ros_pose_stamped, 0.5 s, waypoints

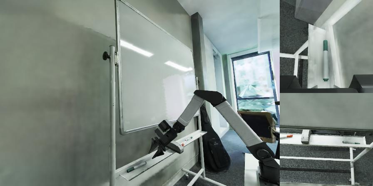R 499 117 73, 51 64 -57, 80 -11 58, 33. Camera 39 686 392, 69 -72 10, -72 -70 -3
pose: {position: {x: 0.4990, y: 0.1171, z: 0.0731}, orientation: {x: -0.586, y: -0.666, z: -0.461, w: 0.025}}
gripper: {position: 0.0329}

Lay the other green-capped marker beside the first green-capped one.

pose: {position: {x: 0.5299, y: 0.1551, z: 0.0356}, orientation: {x: -0.579, y: -0.661, z: -0.473, w: 0.071}}
gripper: {position: 0.0328}
